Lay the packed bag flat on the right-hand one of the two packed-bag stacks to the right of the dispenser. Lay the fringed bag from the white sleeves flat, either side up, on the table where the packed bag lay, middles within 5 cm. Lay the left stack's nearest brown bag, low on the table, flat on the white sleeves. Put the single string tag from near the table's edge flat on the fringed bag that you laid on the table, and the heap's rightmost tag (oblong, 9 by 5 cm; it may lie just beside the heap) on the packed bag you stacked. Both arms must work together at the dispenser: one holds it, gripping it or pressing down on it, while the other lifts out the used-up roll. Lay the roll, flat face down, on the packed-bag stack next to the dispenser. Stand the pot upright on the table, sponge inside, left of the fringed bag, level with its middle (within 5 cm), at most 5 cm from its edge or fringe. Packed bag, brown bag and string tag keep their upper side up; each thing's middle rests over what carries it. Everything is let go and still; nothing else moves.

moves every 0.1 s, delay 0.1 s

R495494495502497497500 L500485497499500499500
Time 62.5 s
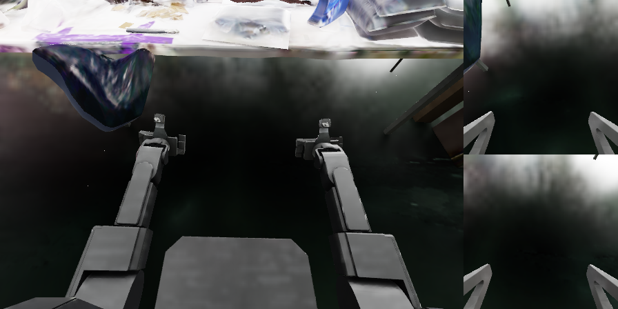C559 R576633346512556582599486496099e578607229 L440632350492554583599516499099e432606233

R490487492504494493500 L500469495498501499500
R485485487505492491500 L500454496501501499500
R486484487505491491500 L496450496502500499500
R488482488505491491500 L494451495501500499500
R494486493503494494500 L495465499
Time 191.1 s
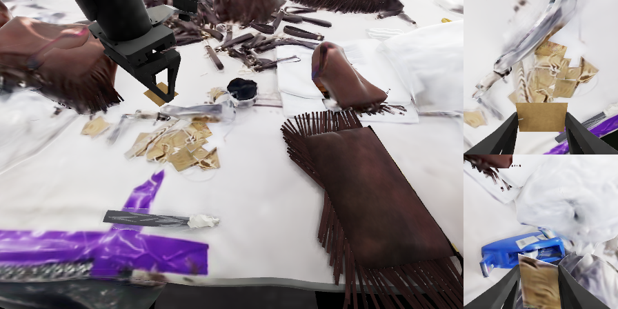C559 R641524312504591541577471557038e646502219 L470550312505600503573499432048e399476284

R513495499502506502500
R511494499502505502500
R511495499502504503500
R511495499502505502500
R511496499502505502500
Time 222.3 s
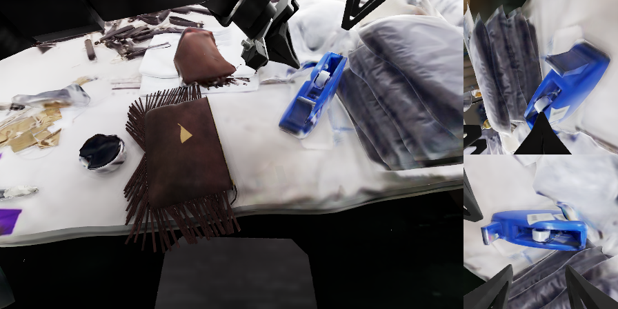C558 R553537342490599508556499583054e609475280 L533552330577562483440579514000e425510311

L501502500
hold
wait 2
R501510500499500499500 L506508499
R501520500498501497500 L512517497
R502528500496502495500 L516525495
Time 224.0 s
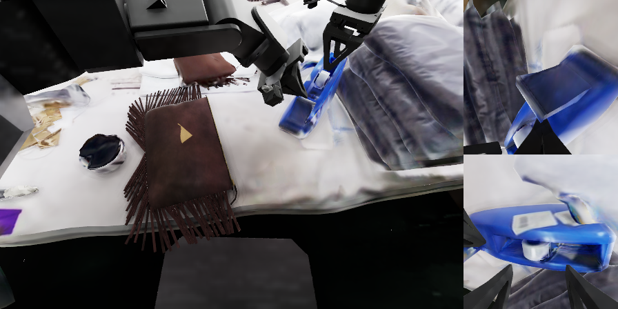C558 R555557343499600501562500579054e606483288 L542568328577562482440579514000e433520314

R497502499 L500505500
R498502499 L500506500
R498502499 L500506501
R498502499 L500506500
R498501499 L500503500
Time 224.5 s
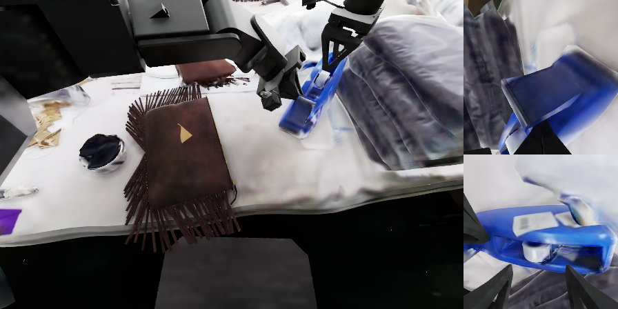C558 R554558343500600501561500579054e606483289 L542570328577561482440579514000e434521314

L500503500
L500503500
L500503500
L500502500
L500502500
L499502500
L499502500
R500502500 L499502500
R500505500 L499502500
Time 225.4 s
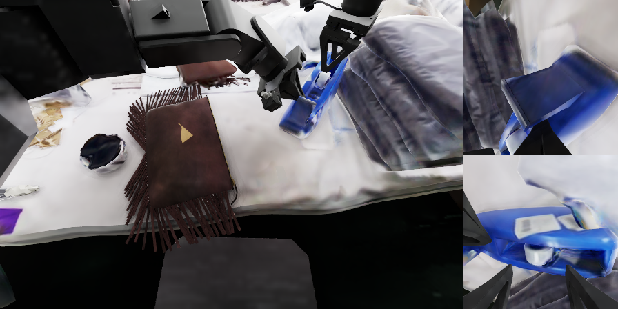C558 R554558343500600501561500579054e605484289 L542570328577561482441579514000e434522314

R501505499 L499502500
R501506499 L499502500
R501506500 L499502500
R502506499 L499502500
R502506499 L499502500
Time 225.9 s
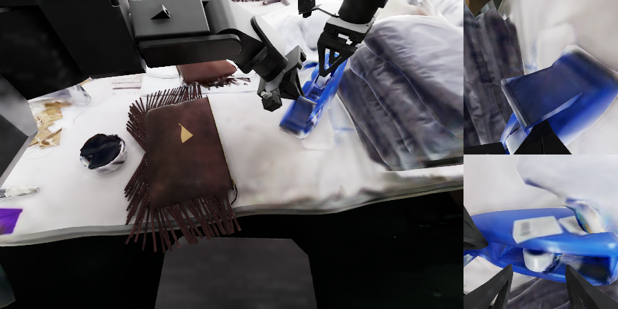C558 R554561343500600500561500580054e605485290 L542570328577561482441579514000e434522314

R501506500e504508502 L499502500
R502505500e504508502 L499502500
R500505499 L499502500
R501502500 L499502500
R502502500 L499502500
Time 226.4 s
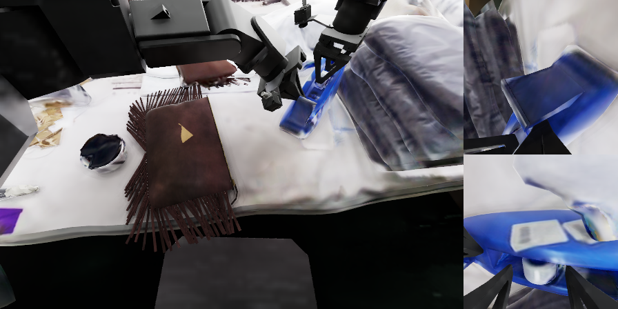C558 R554565342501600500560499580054e606488291 L542570328577561482441579514000e434522314

R502504500 L499502500
R502505501 L499502500
R503504501 L499502500
R503501501 L499502500
R503499501 L499502500
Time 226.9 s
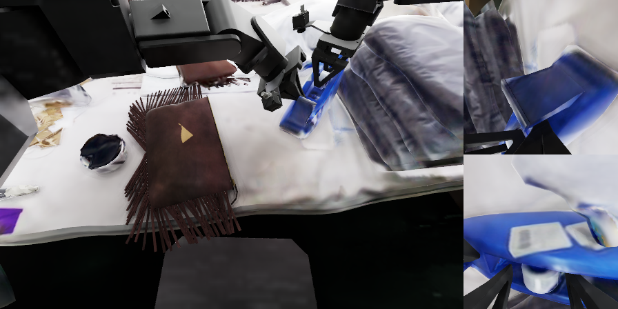C558 R554567342501600500560500580054e606489291 L542570328577561482441579514000e434522314

R503499501 L499502500
R503499501 L499502500
R503498501 L499502500
R502498501 L499502500
R502499501 L499502500
R502499501 L499502500
R502499501 L499502500
R502499500 L499502500
R501499500 L499502500
L499502500
L499502500
L499502500
L499502500
R501499500500500500488 L499503500
R500499500500500500488 L499505500
R500498500500500500486 L499504500
R500499500500500500493 L498505500
